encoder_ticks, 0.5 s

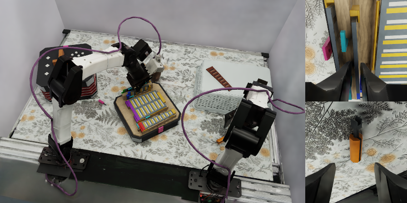R joints -20 88 57 -60 -1 33, 218 -360 68, 0 0 -100, -79 -62 0, 50. L joints -35 113 94 -53 6 19, 344 63 98, 20 -27 -94, -81 -58 -1, 11. Camera -328 -114 988, 56 9 -82, 17 -98 1
1823,3048,2700,1371,2038,2419,50,1651,3334,3121,1440,2113,2265,11

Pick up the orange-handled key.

1823,3048,2700,1371,2038,2419,49,1645,3303,3199,1369,2112,2222,11
